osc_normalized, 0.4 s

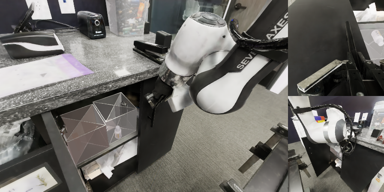R 679 63 -153, 36 0 -93, -1 100 0, 13. Camera 359 343 207, 65 -46 -61, -54 -84 6

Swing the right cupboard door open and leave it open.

[-0.124, -0.031, 0.002, 0.004, -0.004, 0.063, 0.99]
